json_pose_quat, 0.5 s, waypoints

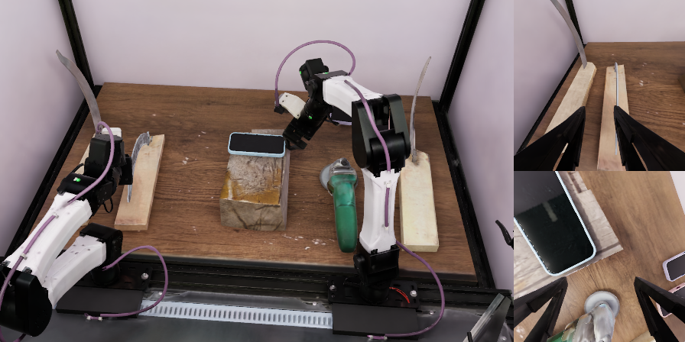R 399 -123 135, 31 29 -91, 88 -46 15, 88. L 223 323 168, 85 21 -48, 19 -98 -8, 36. Camera -668 -92 1045, 71 5 -70, 8 -100 0
{"right": {"position": [0.399, -0.123, 0.135], "rotation": [0.041, -0.826, -0.520, -0.213], "gripper": 0.088}, "left": {"position": [0.223, 0.323, 0.168], "rotation": [0.084, -0.859, -0.063, -0.502], "gripper": 0.036}}

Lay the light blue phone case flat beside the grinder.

{"right": {"position": [0.388, -0.047, 0.182], "rotation": [0.060, -0.744, -0.613, -0.260]}, "left": {"position": [0.229, 0.297, 0.169], "rotation": [0.017, -0.863, -0.034, -0.504]}}
